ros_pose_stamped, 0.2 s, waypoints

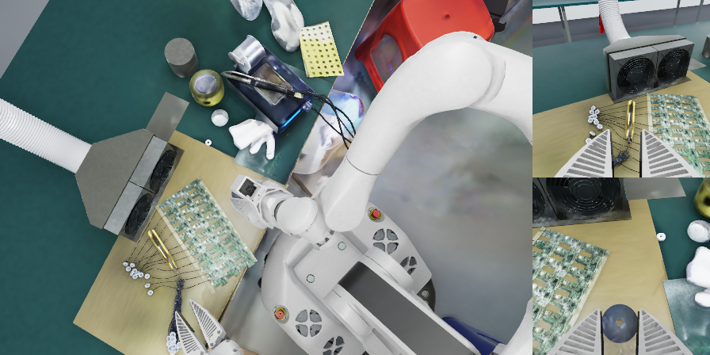R 478 68 69, 50 11 -86, 21 -98 0, 36. L 361 337 146, 85 -8 -52, -9 -100 0, 30. Camera 333 120 1074, 12 -12 -98, -71 -70 0
right_pose: {position: {x: 0.4781, y: 0.0678, z: 0.0686}, orientation: {x: -0.958, y: -0.104, z: -0.266, w: 0.028}}
right_gripper: {position: 0.0364}
left_pose: {position: {x: 0.3606, y: 0.3370, z: 0.1463}, orientation: {x: 0.872, y: -0.040, z: 0.487, w: 0.022}}
left_gripper: {position: 0.0300}

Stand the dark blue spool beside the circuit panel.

right_pose: {position: {x: 0.4675, y: 0.0800, z: 0.0627}, orientation: {x: -0.955, y: -0.120, z: -0.269, w: 0.033}}
right_gripper: {position: 0.0000}
left_pose: {position: {x: 0.3609, y: 0.3368, z: 0.1466}, orientation: {x: 0.872, y: -0.039, z: 0.487, w: 0.022}}
left_gripper: {position: 0.0296}
